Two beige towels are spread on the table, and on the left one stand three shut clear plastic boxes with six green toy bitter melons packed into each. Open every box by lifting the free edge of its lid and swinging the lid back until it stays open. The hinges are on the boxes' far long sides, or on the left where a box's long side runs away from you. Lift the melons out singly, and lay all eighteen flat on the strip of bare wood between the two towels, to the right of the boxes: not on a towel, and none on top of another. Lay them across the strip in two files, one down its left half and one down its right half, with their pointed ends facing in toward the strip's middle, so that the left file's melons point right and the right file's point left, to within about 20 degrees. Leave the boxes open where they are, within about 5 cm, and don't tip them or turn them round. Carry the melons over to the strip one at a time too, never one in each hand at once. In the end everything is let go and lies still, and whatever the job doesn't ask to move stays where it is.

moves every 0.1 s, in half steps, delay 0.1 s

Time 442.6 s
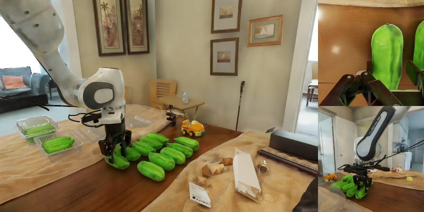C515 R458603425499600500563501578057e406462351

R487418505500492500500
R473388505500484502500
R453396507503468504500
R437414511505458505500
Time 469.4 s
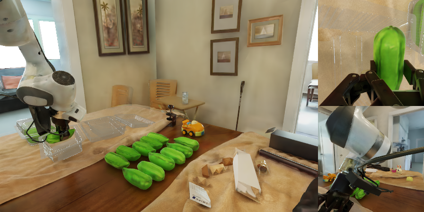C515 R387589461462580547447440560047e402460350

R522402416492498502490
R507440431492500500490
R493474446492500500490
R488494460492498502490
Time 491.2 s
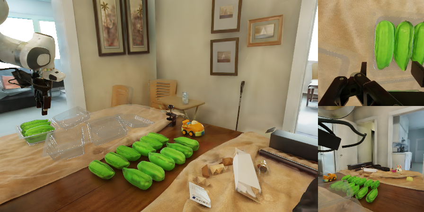C515 R361568476473596512433473569072e387463356

hold
hold
hold
hold
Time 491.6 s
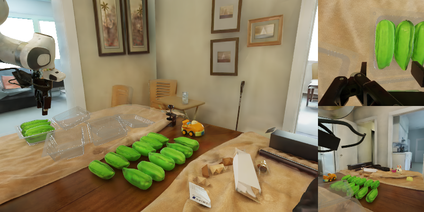C515 R362568476474596512433473569072e386463356

hold
R493516507495502507490
R487532517488502513490
R482546522487504515489
R477554527489504514500
R472554524494504513500
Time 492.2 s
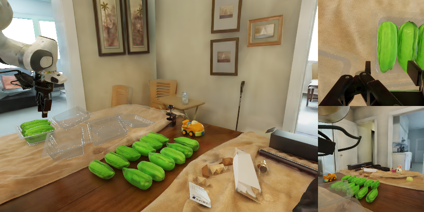C515 R361572476472596507434476571059e387466360

R467552521496504513500
R464546515500504512500
R466544515502504510500
R472528514504504509500
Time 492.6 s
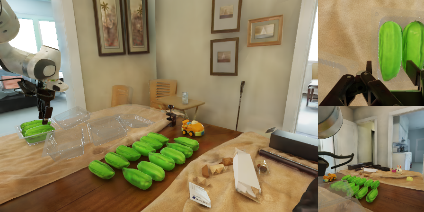C515 R359581478471595504434477572058e387472365

R474526515504504507500
R474522515504504507500
R476518515505504507500
R476518513505504507500
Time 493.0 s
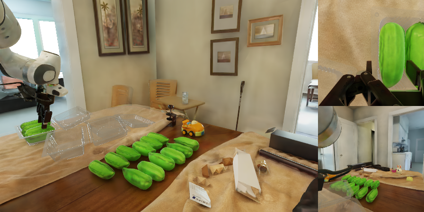C515 R357586478470595503434477572058e386474367

R478518513505504507500
R478516513504504507500
R478516513504504507500
R478516513504504507500
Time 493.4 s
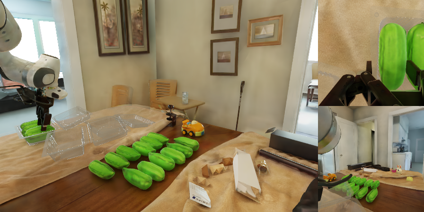C515 R356589478470595503434477572058e386476368

R480516512505504507500
R482512510505504507500
R484508509504504507500
R485502507504504507500
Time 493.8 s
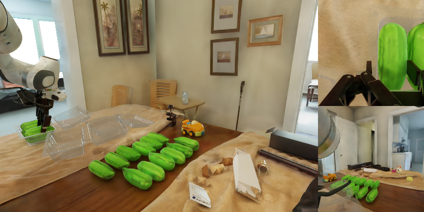C515 R355591479470595503434477571058e386477369

R487500507504504507500
R487498507504504507500
R487498507504504507500
R489500506503504505500
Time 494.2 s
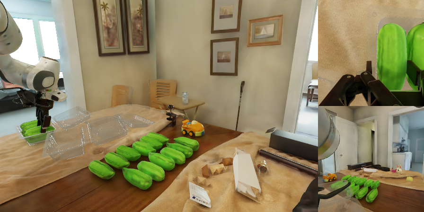C515 R354591479469595504435476572058e386477369

R493500504
hold
hold
hold
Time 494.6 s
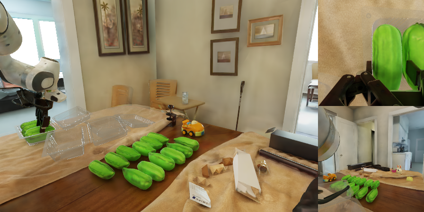C515 R353591480467594505437474573058e385478369

R501500496
R501500496
R501500496
R501500496
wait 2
